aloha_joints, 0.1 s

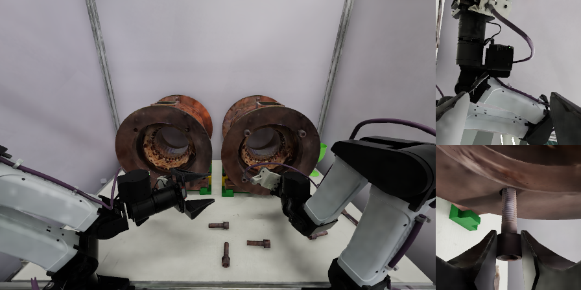R joints 25 88 14 65 32 -64, 354 -276 117, 98 -14 -11, 5 -38 92, 21. L joints -53 58 8 49 -3 -106, 181 27 197, 65 -76 -2, 21 15 97, 73. Camera -238 -42 500, 93 8 -37, 9 -100 0
[-0.921, 1.017, 0.148, 0.848, -0.054, -1.845, 0.83, 0.429, 1.537, 0.251, 1.139, 0.557, -1.119, 0.24]

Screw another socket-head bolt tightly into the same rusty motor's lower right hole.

[-0.921, 1.017, 0.148, 0.848, -0.054, -1.845, 0.84, 0.418, 1.560, 0.267, 1.147, 0.547, -1.119, 0.00]
